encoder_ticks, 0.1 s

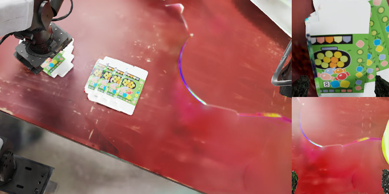R joints -13 77 100 -85 -6 -13, 274 -266 311, 47 0 -88, 2 -100 1, 94. L joints 1 94 53 -43 -3 -69, 285 238 27, 10 5 -99, 93 -35 8, 74. Camera -1 -2 705, 37 -3 -93, 30 -94 15
1899,2925,3180,1081,1983,1901,94,2057,3112,2647,1558,2010,1262,74

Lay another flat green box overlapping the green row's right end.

1899,2925,3180,1081,1983,1901,94,2063,3136,2643,1570,2027,1261,75
